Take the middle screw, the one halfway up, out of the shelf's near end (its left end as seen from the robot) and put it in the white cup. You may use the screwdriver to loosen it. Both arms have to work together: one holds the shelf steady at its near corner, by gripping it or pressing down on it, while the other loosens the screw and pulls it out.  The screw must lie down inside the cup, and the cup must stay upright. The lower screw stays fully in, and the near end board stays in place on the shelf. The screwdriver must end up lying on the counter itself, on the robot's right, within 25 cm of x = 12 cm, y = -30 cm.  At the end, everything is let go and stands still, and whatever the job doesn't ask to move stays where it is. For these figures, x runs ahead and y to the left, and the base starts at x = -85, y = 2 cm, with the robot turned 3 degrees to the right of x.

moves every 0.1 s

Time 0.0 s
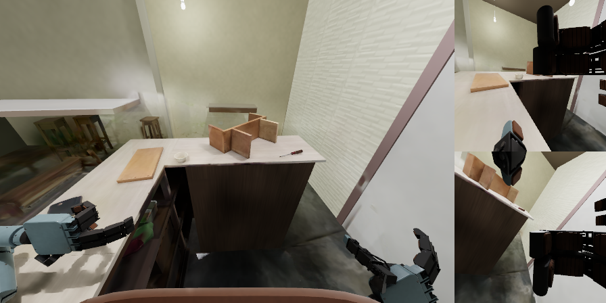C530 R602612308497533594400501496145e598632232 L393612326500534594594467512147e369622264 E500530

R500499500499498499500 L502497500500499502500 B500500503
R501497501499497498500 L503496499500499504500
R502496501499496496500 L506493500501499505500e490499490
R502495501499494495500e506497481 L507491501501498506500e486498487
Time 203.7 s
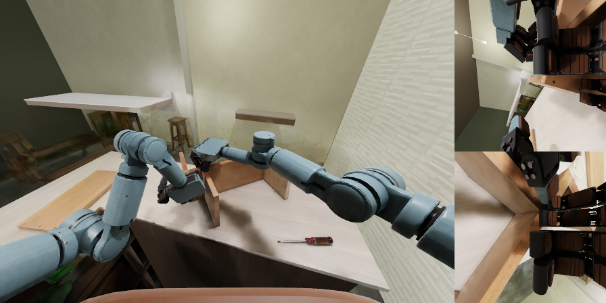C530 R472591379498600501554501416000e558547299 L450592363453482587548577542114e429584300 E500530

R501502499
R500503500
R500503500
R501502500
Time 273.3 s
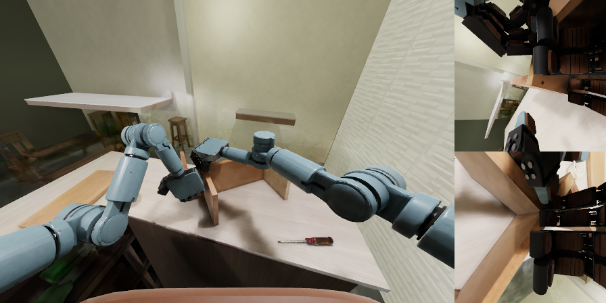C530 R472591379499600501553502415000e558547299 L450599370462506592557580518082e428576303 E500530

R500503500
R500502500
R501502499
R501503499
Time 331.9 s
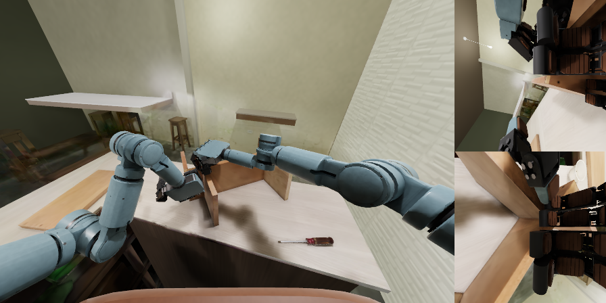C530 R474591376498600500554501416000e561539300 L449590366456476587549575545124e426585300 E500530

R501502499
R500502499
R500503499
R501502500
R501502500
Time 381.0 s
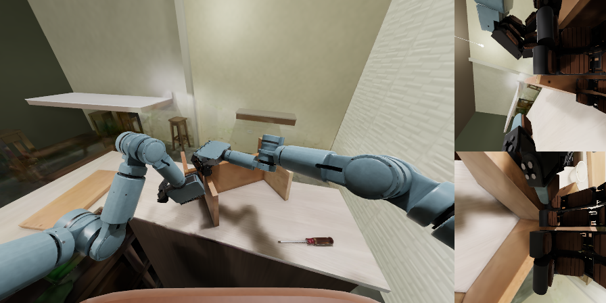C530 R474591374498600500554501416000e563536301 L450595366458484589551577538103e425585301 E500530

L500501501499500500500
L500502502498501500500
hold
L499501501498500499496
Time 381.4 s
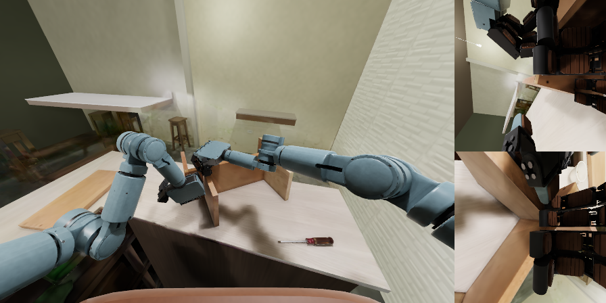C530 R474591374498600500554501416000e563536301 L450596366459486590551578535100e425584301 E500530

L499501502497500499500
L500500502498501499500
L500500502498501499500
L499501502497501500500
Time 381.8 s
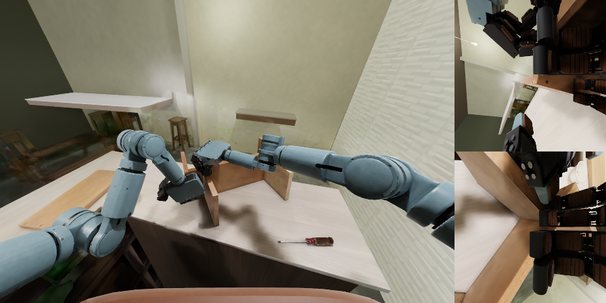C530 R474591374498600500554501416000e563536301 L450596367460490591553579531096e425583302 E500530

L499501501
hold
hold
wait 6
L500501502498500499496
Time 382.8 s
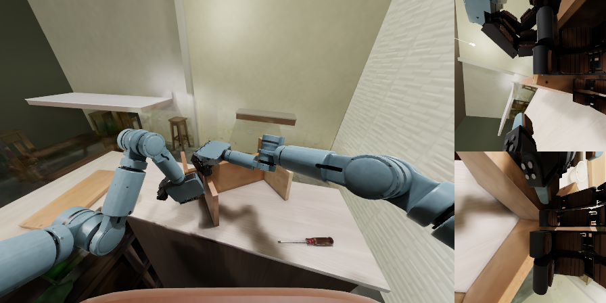C530 R474591374498600500554501416000e563536301 L450596367461492592553579530095e425582302 E500530

L500502502497500499500
hold
L500500501498501499500
L500501502497501499500
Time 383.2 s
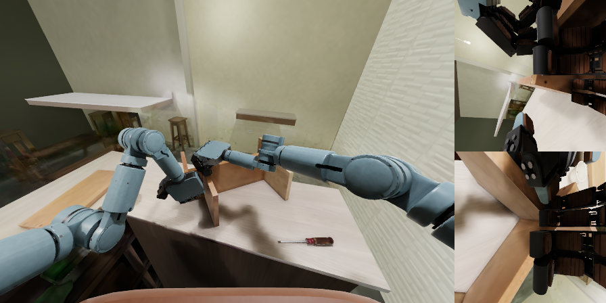C530 R474591374498600500554501416000e563536301 L450597368462496592554580526091e425581303 E500530

L500501502
L500501501498500499496
L500501502497501499500
hold
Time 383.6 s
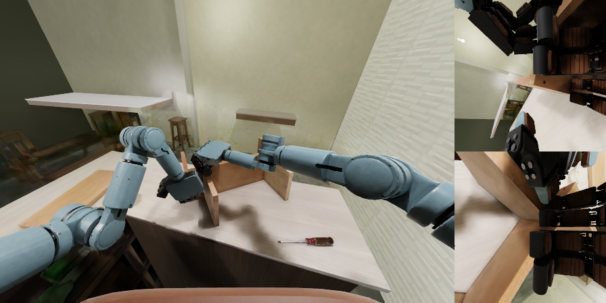C530 R474591374498600500554501416000e563536301 L450598368462499593555580523086e426579303 E500530

L500500501498500499500
L500501502497501499500
hold
L500501501498500500500
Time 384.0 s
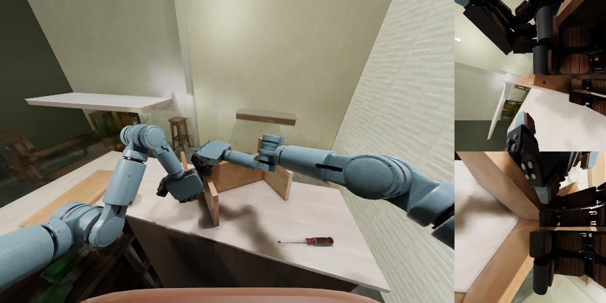C530 R474591374498600500554501416000e563536301 L450598369463503593556580520084e426577304 E500530

L500502501497501499500
hold
Le506499499
Le506499498
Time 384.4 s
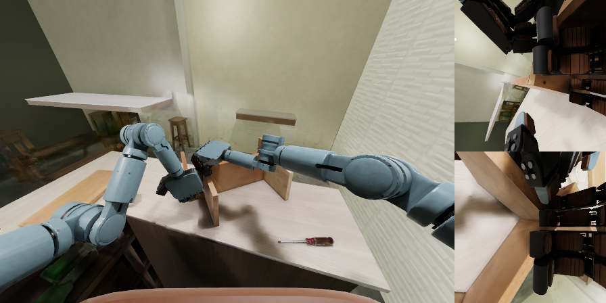C530 R474591374498600500554501416000e563536301 L450598369464505593557580518085e426576304 E500530

hold
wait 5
L500500501
L500500502500502500500
L500499502500503501500
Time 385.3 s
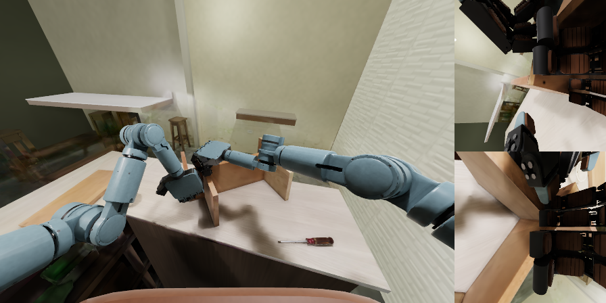C530 R474591374498600500554501416000e563536301 L450598370466505594557580517084e427576304 E500530

L499499501501503501500
L500501501500502500495
L500502501499500500494
L500502501
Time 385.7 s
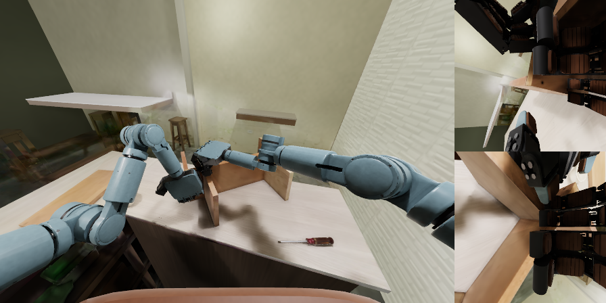C530 R474591374498600500554501416000e563536301 L451599370468505595557581515079e426576304 E500530

L500501501499501499500
L500501501
L500502501499500500500
L500502501499500500495
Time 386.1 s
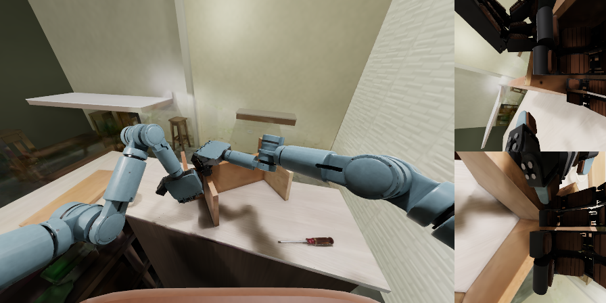C530 R474591374498600500554501416000e563536301 L451600370469507595558581513076e426576304 E500530

L500501501499500500495
L500501501e506498499
L500502501499500500500e506499499
hold
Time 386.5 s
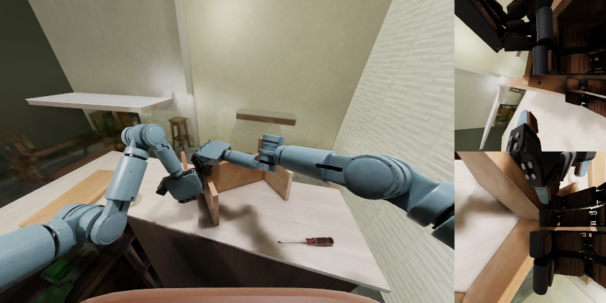C530 R474591374498600501554501416000e563536301 L451601370469509595558581511072e427576304 E500530

hold
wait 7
L500501500
L501501500500500500495
L501501501500500500495
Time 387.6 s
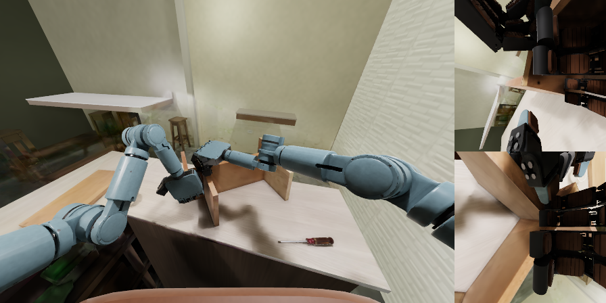C530 R474591374498600501554501416000e563536301 L451601370469509595558581511069e428576304 E500530

L500501501
L500502500
hold
L500501500
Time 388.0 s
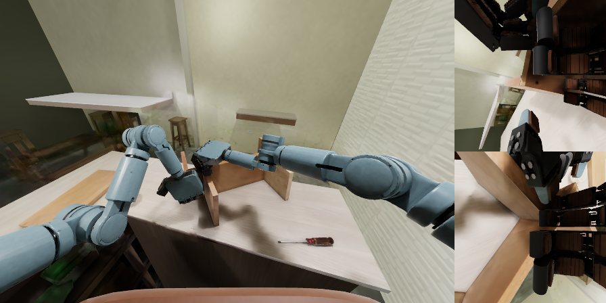C530 R474591374498600501554501416000e563536301 L451602370469509595558581511066e428576304 E500530

L500501501500500500495
L500501501500500500495
hold
hold
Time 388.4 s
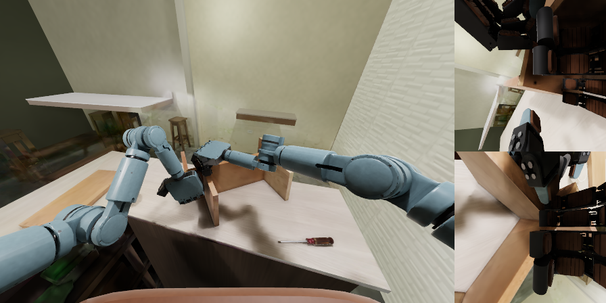C530 R474591374498600501554501416000e563536301 L451602370469509595558581511061e428577304 E500530

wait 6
L501500499
hold
L501500499
L501500498
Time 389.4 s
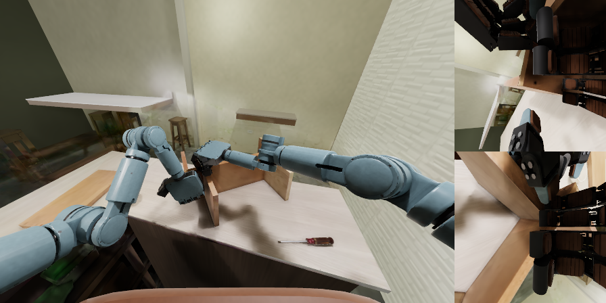C530 R474591374498600501554501416000e563536301 L451602370469509595558580512061e428577303 E500530

hold
hold
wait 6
L500501500
L501502499
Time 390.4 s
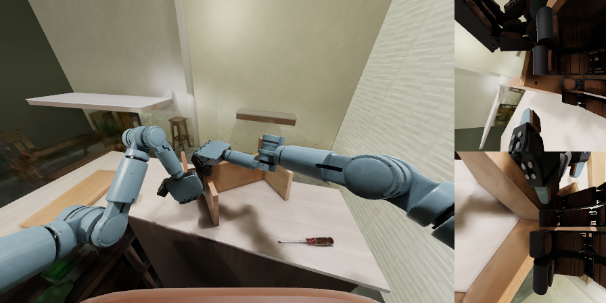C530 R474591374498600501554501416000e563536301 L451602370469508595558580512060e428577303 E500530

hold
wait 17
L501500500
L501500499
hold
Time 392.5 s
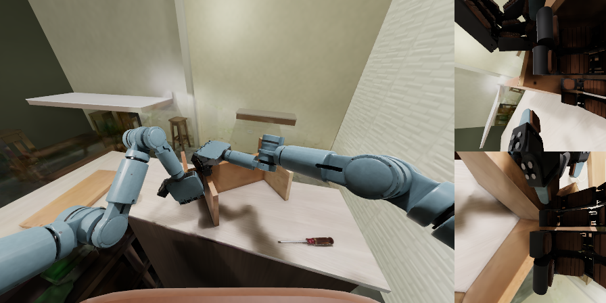C530 R474591374498600501554501416000e563536301 L451602370469508595558580512059e428577303 E500530

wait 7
L500501501
L500502501
hold
L499501501
L499500502
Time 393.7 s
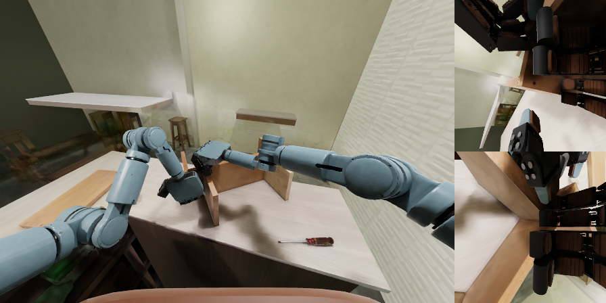C530 R474591374498600501554501416000e563536301 L452603370469508595558580512059e428578303 E500530

L499500502
L499500502
hold
hold
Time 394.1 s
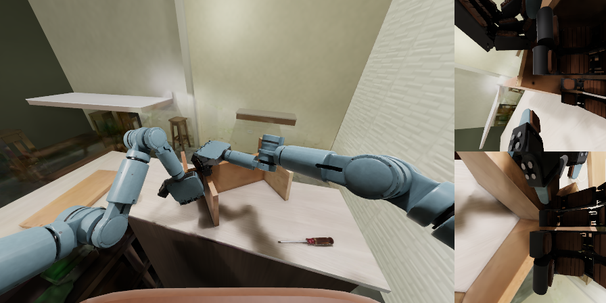C530 R474591374498600501554501416000e563536301 L452603370469509595558581512059e428577303 E500530

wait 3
L499500501
L499501501
L500502501
L500503501499500500496
L500502501
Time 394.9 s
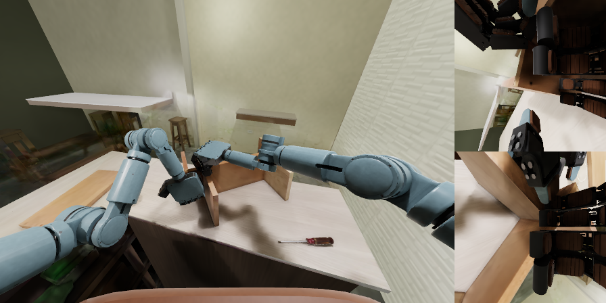C530 R474591374498600501554501416000e563536301 L452604370470510595558581510055e428577303 E500530

L500502501
L500502501
L500502501500500499496
L500502501
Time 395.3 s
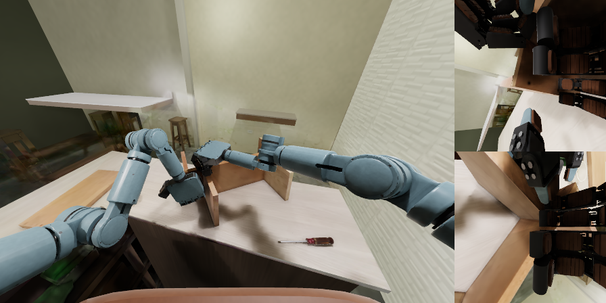C530 R474591374498600501554501416000e563536301 L452605370470510595559580510050e428577303 E500530

L500502501
L500502501
L500502501499500500496e506499498
L500502501e506499498
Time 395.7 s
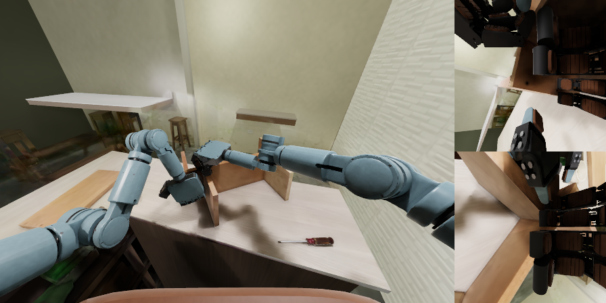C530 R475591374498600501553501416000e563536301 L452606371470511595559580509045e429578303 E500530

hold
hold
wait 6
L500501499
L501501498
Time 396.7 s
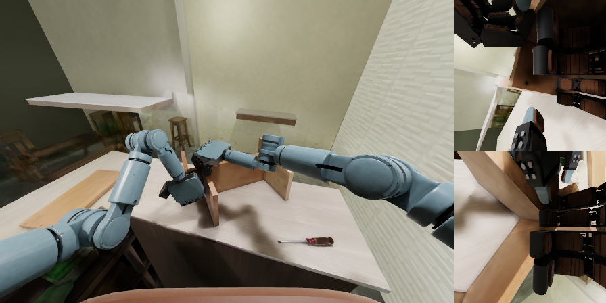C530 R475591374498600501553501416000e563536301 L452606370470511595559580510044e429578303 E500530

hold
L501501499
hold
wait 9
L500500499
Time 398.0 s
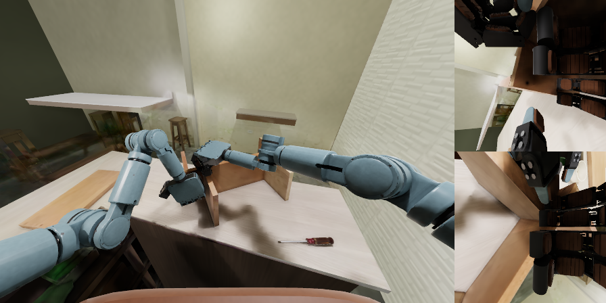C530 R475591374498600501553501416000e563536301 L452606370469511595559580510043e429578302 E500530

hold
hold
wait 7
L500500499
hold
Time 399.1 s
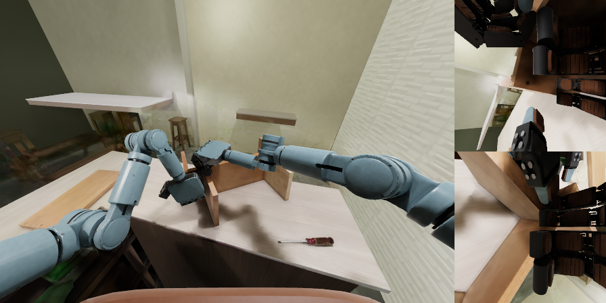C530 R475591374498600501553501416000e563536301 L452605370469510595559580511043e429578302 E500530

hold
hold
hold
hold
hold
hold
hold
hold
L501500499
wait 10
R500502499 L500500499
hold
hold
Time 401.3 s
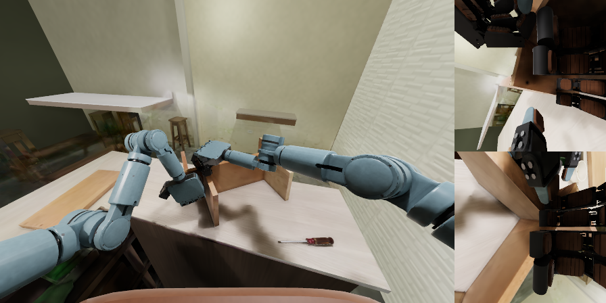C530 R475591374498600501553501416000e563536301 L452605370469510595559580511042e429579302 E500530

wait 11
R501502500
hold
hold
hold
hold
L501500496
L501501493
L500502493
L500501492
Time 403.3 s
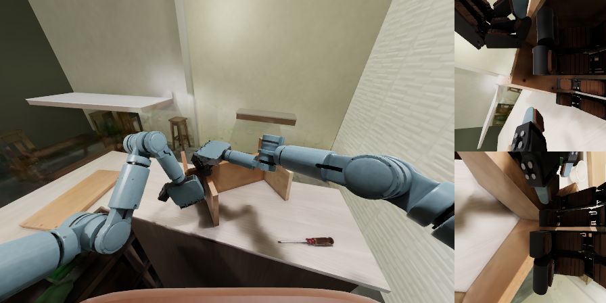C530 R475591374498600501553501416000e563536301 L452606367469510594559580511042e430581301 E500530

L498496493506498499518
L497491494511496498518
L496491493512495498523
L495491492513495498518
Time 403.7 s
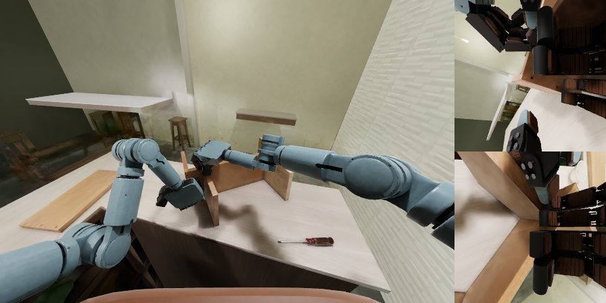C530 R475591374498600501553501416000e563536301 L451602364463496593560576527068e429589297 E500530

L495491492512495499523
L495490491512494499518
L494489492510495497523
L493488494508496497517
